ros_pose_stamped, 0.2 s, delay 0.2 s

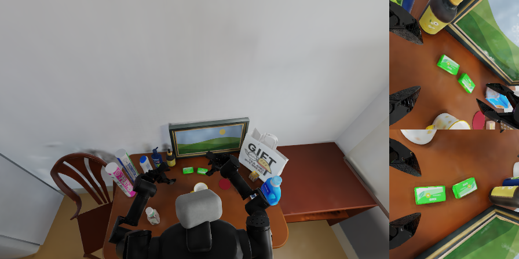R 572 -108 71, 24 48 -84, 93 -36 5, 74. L 525 156 113, 40 -56 -73, -87 -49 -11, 82. Camera -98 2 1296, 67 -3 -74, -7 -100 -3
right_pose: {position: {x: 0.5717, y: -0.1077, z: 0.0710}, orientation: {x: -0.789, y: -0.547, z: -0.245, w: 0.136}}
right_gripper: {position: 0.0744}
left_pose: {position: {x: 0.5253, y: 0.1560, z: 0.1128}, orientation: {x: 0.793, y: -0.485, z: 0.341, w: 0.142}}
left_gripper: {position: 0.0817}

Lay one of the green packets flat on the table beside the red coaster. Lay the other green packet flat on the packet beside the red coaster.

right_pose: {position: {x: 0.5715, y: -0.1096, z: 0.0708}, orientation: {x: -0.789, y: -0.546, z: -0.244, w: 0.137}}
right_gripper: {position: 0.0734}
left_pose: {position: {x: 0.5785, y: 0.0913, z: 0.0670}, orientation: {x: 0.766, y: -0.544, z: 0.308, w: 0.151}}
